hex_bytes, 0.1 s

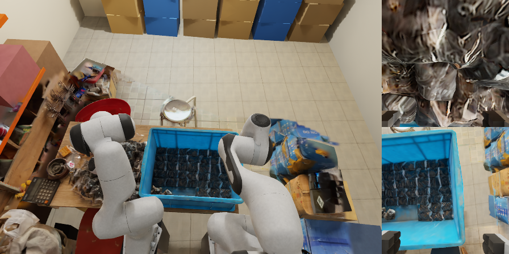R 253 903 422, -2 100 0, 99 2 -16, 78. L -352 1285 467, 40 90 17, -15 -12 98, 78. Camera 1382, 2 85 53, 100 -3 0

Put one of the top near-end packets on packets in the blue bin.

800800800800800800000800800800800800800002
